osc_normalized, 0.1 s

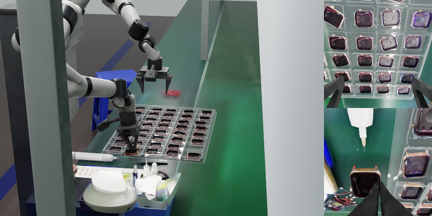R 274 -110 50, 14 -2 -99, 0 100 -2, 2. L 300 187 155, -1 1 -100, -100 -1 1, 89. Camera 633 -1735 830, -15 92 -36, 99 16 0

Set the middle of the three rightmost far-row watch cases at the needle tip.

[0.000, 0.000, 0.000, 0.000, 0.000, 0.000, 1.00, 0.000, 0.000, 0.000, 0.000, 0.000, 0.000, -0.98]
